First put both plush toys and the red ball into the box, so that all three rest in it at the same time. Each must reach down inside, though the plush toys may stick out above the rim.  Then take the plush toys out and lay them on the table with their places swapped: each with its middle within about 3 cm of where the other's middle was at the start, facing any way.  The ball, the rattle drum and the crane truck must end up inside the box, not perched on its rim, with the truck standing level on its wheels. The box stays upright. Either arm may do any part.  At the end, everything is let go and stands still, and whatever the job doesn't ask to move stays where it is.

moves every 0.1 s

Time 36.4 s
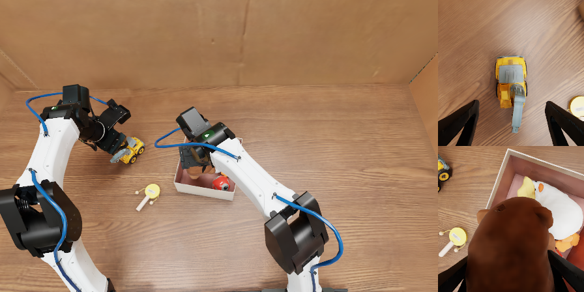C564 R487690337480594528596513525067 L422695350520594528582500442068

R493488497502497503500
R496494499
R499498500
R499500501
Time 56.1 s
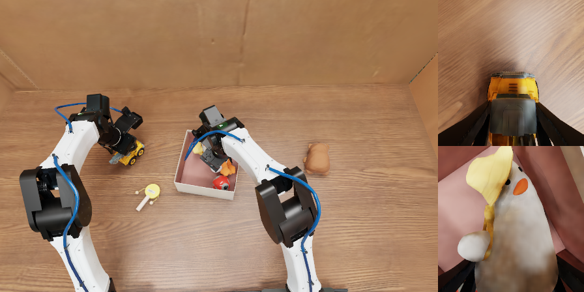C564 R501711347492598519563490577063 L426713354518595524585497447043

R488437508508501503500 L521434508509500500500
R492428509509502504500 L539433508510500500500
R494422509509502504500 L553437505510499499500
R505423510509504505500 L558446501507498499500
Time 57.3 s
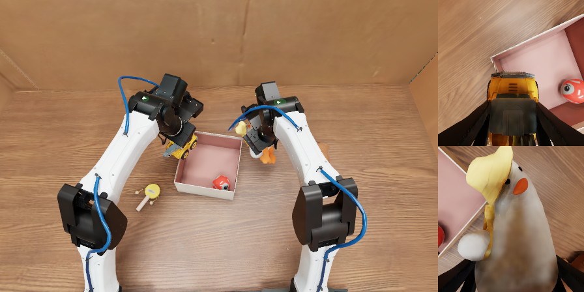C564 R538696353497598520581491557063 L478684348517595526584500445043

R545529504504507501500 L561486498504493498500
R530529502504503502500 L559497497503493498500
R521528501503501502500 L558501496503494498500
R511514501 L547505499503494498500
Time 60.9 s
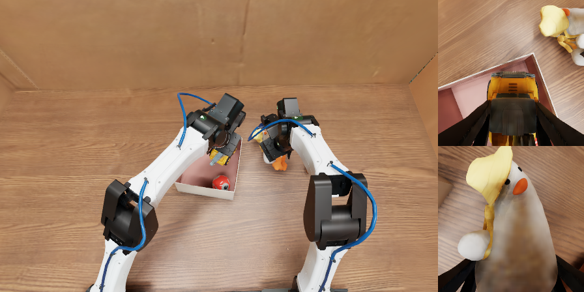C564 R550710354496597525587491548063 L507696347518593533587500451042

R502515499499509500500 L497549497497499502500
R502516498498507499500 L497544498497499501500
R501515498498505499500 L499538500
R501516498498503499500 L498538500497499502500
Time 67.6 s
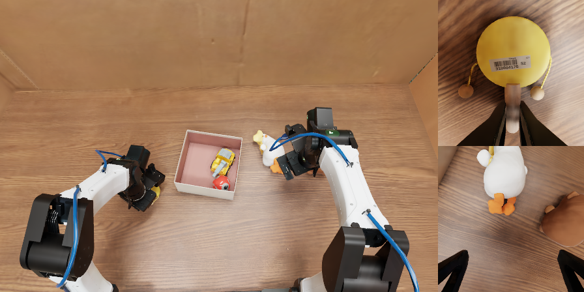C564 R562691333498597523590492542092 L439724306495600493585501448014

L500499501500500500493
L500499501500500500495
L500499501500500500495
L501478506503500500505
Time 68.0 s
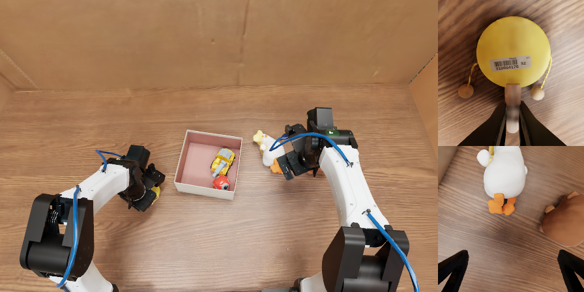C564 R562691333498597523590492542092 L439724306495600493585501448013

L502458511506500499500
L507437515508500498500
L512423518510500497500
L521424517509496496500
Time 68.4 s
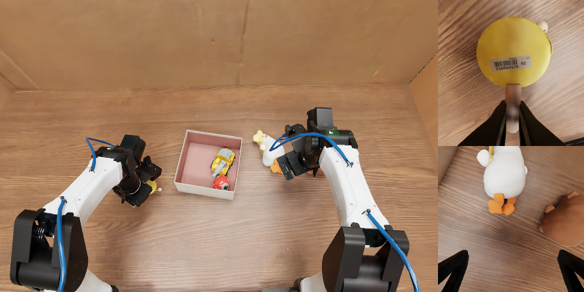C564 R562691333498597523590492542092 L440706306494599491585500448013

L529429515507493495500
L541440517505488495500
L549448520504484495500
L561464525504479494500
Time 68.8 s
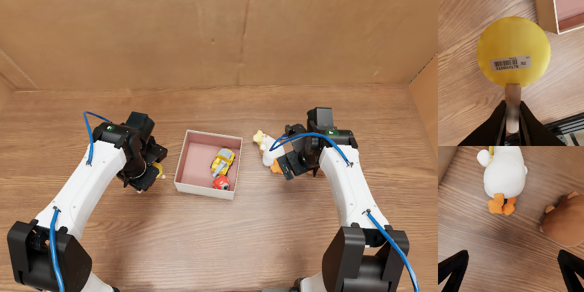C564 R562691333498597523590492542092 L448688310496600494588501453013

L569479526502475493500
L574493525502473492500
L576501525501472491500
L563510519500477492500
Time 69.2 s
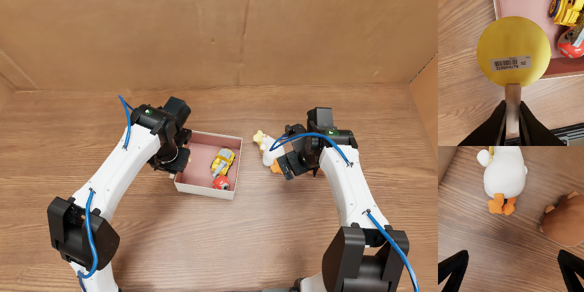C564 R562691333498597523590492542092 L473686321503600497597497475013

L551516514499483494500
L532510508500489496500
L519502504501493496500
L512495502502496497500
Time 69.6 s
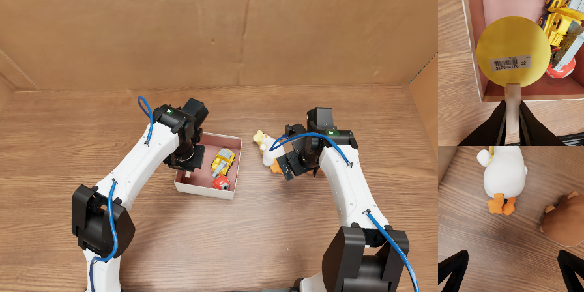C564 R562691333498597523590492542092 L481691323505600496599495486013

L510493502502497497500
L509493501502499497500
L509493501502499497500
L508494500501500497500
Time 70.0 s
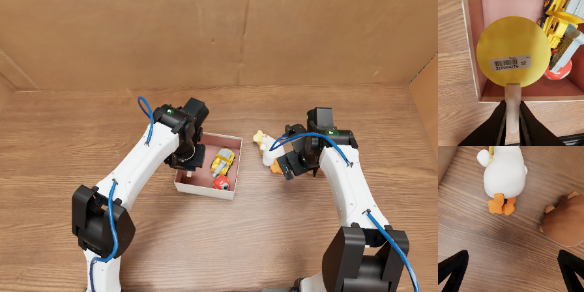C564 R562691333498597523590492542092 L482691323506600497599494488013

L506495500
L504496501
L502498500
hold
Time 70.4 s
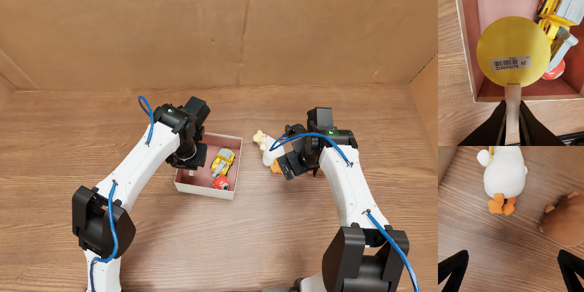C564 R562691333498597523590492542092 L484690324508600497599492488013

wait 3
L500516498495501503500
L500533497490501505500
L500551497490501505500
L499563495492501504500
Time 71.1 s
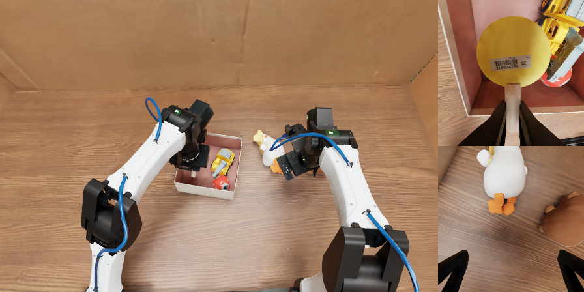C564 R562691333498597523590492542092 L485698325506600493599493488013

L498560496494501503500
L498557496494501503500
L502547505494501503500
L504539510494501503500
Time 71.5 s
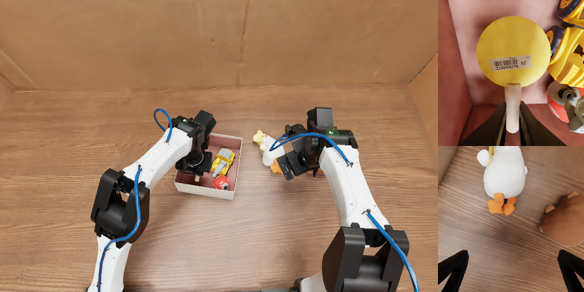C564 R562691333498597523590492542092 L486713327505599491599494488013

L505532513496501502500
L504527511
L498524502497501503500
L495523497495501503500
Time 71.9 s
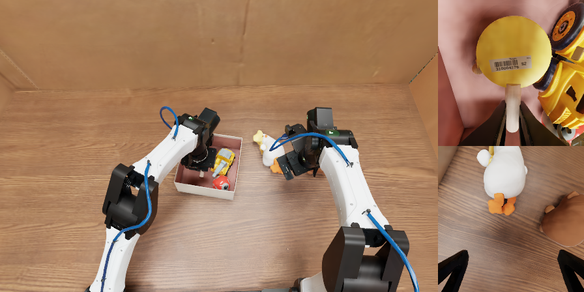C564 R562691333498597523590492542092 L489717332507600493599492488013

L493520493495501504500
L494514495496501503500
L495509496497501502500
L495509496497501502500
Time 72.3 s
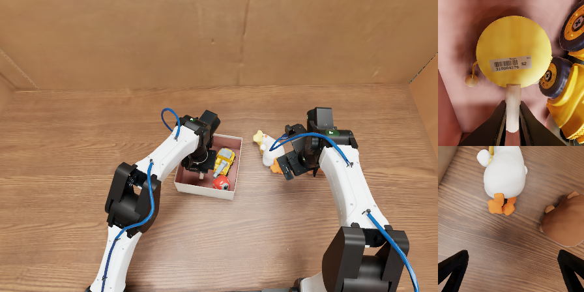C564 R562691333498597523590492542092 L489720332505599491599493488013

L496508497498501502514
L496506498498500502513
L497504499499500501508
L498502500
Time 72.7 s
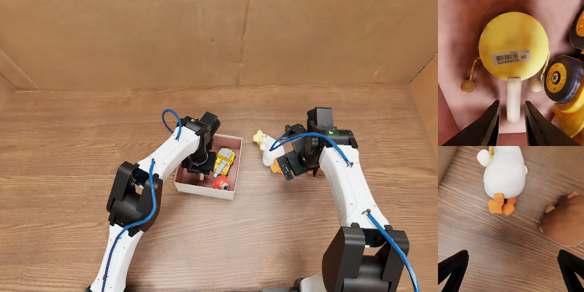C564 R562691333498597523590492542092 L488722331504599488599494487026

hold
hold
L497486491
L495473483499500501500
L497453485501500500500
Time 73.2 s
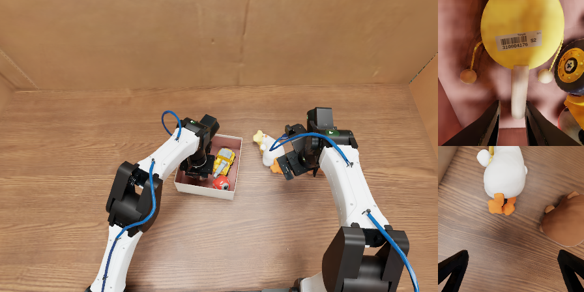C564 R562691333498597523590492542092 L486721327502599483599496487026

L503432497506500497500
L507417503509500495500
L508411506509500495500
L497424499509499495509
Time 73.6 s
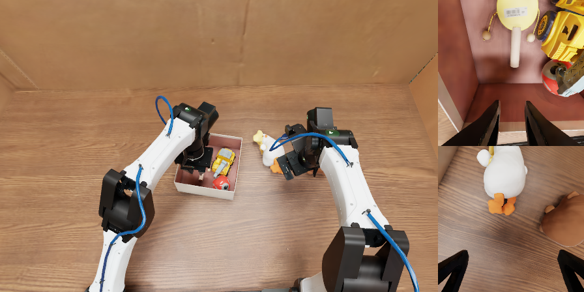C564 R562691333498597523590492542092 L486700325502599484599496487028

L488440495510498494509
L471456483506499496540
L458466475503500498540
L454475475501500500539
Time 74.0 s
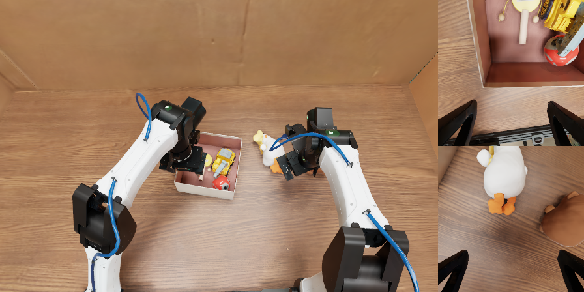C564 R562691333498597523590492542092 L480689319504599487599495487072

L458479478501500500521
L474484487502501500509
L486488494
L493491497
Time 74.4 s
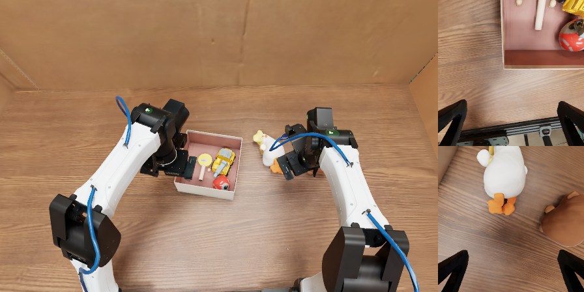C564 R562691333498597523590492542092 L471685315504599486599494486092

L494492497
L494492498
L495491498
L496491499
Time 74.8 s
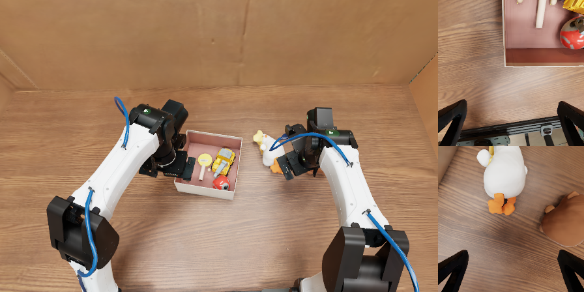C564 R562691333498597523590492542092 L470684314504599487599495486092

L497494499
L498498500
hold
hold
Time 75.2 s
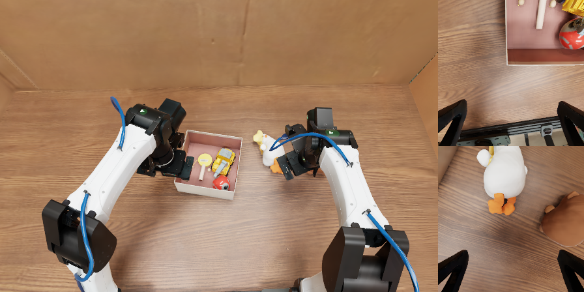C564 R562691333498597523590492542092 L469683314504599489599495486092

hold
hold
hold
hold
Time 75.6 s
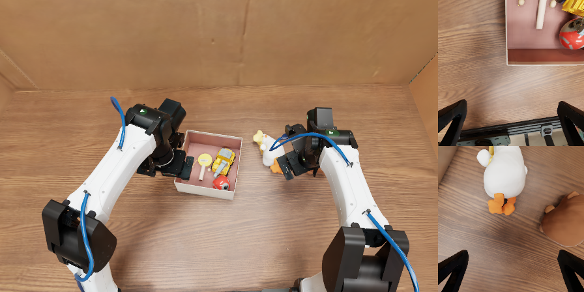C564 R562691333498597523590492542092 L469683314504599489599495486092

hold
hold
hold
hold
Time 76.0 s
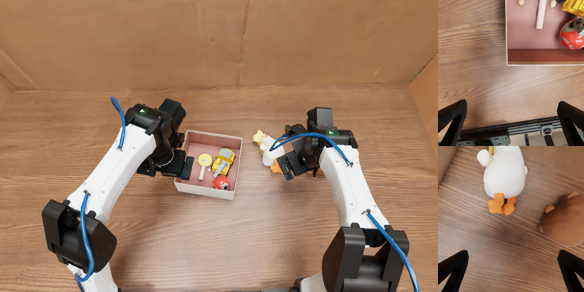C564 R562691333498597523590492542092 L469683314504599489599495486092

hold
hold
hold
hold
